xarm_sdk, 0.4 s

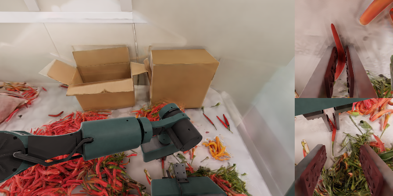R 560 -77 91, 62 4 -78, 7 -100 0, 33. L 641 -47 12, 0 0 -100, 34 -94 0, 9. Base. Camera 426 0 558, 70 2 -71, 2 -100 -1
right.set_servo_cartesian([560.2, -76.6, 91.5, -180.0, -38.5, 4.0])
right.set_gripper_position(322)
left.set_servo_cartesian([640.9, -47.2, 12.1, 179.8, -0.1, 19.7])
left.set_gripper_position(84)
base.move(0.0, 0.0, 0.0)

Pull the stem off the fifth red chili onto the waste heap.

right.set_servo_cartesian([570.0, -65.2, 79.0, -179.5, -38.6, 8.1])
right.set_gripper_position(317)
left.set_servo_cartesian([644.7, -50.7, 45.0, 180.0, 0.0, 20.0])
left.set_gripper_position(58)
